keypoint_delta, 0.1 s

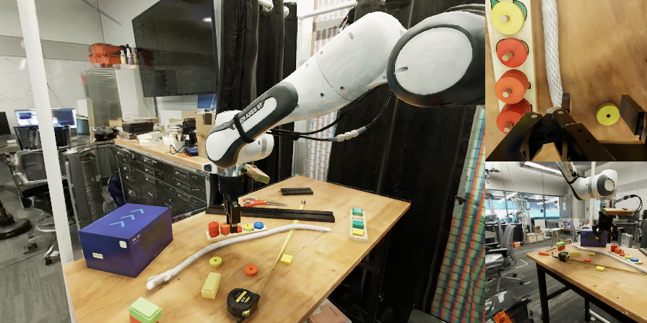R -45 380 666, -1 100 -3, 25 -3 -97, 51. Camera 470, -1 25 97, 100 3 0

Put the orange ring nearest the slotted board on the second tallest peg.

R530495450502499502501502511
